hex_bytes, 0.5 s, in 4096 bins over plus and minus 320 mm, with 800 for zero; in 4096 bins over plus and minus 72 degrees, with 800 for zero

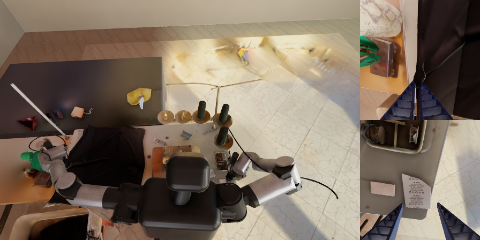R 349 1286 383, 0 100 1, 97 0 25, 60. L -763 1187 435, -30 94 13, 95 30 4, 9. Camera 1313, -1 83 56, 100 1 0

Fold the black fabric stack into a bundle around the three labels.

8008008008008008006BC7F07E4851818803809FFF
